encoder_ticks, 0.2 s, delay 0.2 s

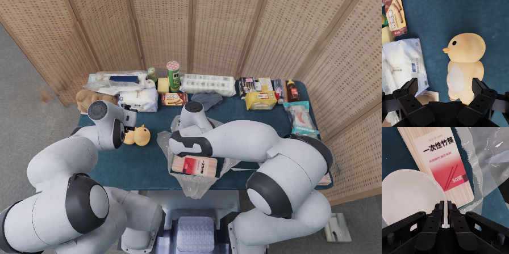R joints 18 4 25 -143 13 141 105, 316 78 128, -16 8 -98, -87 46 18, 6. L joints -10 -25 33 -166 13 164 60, 407 364 200, 37 -3 -93, -93 6 -38, 85. Camera -83 35 1160, 46 2 -89, 9 -100 2
2249,2089,2330,426,2199,3656,3245,6,1934,1765,2422,163,2193,3915,2731,85

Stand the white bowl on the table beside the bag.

2245,1982,2329,440,2234,3536,3231,0,1934,1765,2422,163,2193,3915,2731,85
